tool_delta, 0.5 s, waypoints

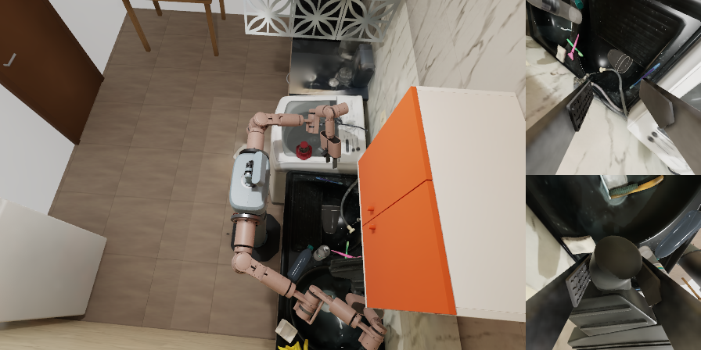R 469 1577 23, 3 92 40, -96 -9 26, 51. L 396 1500 718, 18 88 -44, -40 48 78, 60. Camera 1826, 0 92 39, 100 0 0

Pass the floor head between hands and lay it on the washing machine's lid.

R308532561494489488459 L531300542552509520499
